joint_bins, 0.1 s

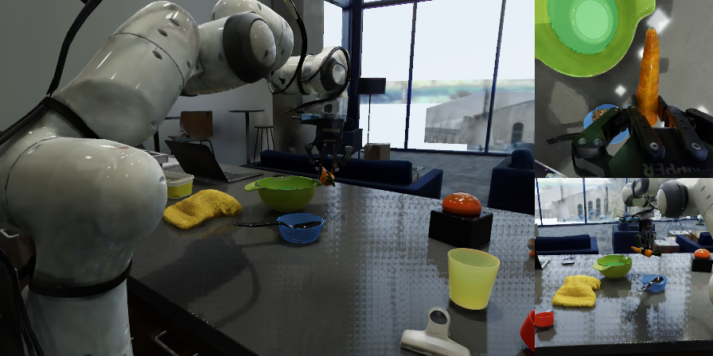R joints 15 46 -10 -57 8 97 145, 727 118 133, -11 0 -99, 64 -76 -7, 31. Camera -135 -419 362, 73 64 -23, 66 -75 -2

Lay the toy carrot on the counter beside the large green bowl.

128 134 128 133 125 125 127 0
